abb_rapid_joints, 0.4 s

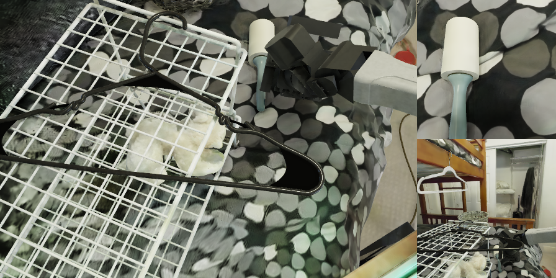R joints 22 129 108 -37 30 51, 520 146 378, 60 -30 -74, -57 -81 -13, 74. Camera 209 503 1074, 37 -20 -91, -48 -88 0
MoveAbsJ [21.6,129.2,108.0,-37.5,30.0,51.0], vmax, fine, tool0;
g_MoveTo 74.0;

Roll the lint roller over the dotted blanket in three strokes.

MoveAbsJ [21.9,124.6,105.8,-35.9,29.8,51.0], vmax, fine, tool0;
